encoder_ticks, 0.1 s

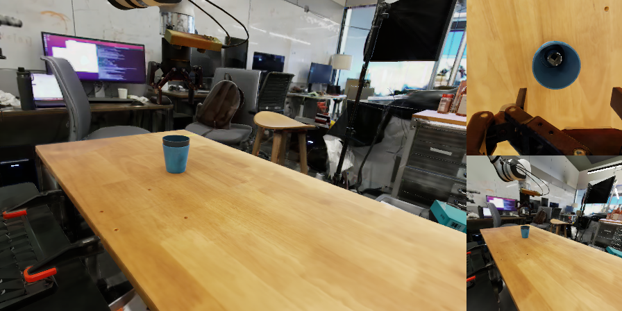R joints 1 3 13 -129 0 132 -68, 512 125 196, -1 0 -100, -99 13 1, 87. Camera 128 -515 298, 66 68 -31, 73 -67 8
2060,2079,2192,583,2043,3545,1270,87

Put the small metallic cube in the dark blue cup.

2060,2080,2192,579,2043,3550,1270,88
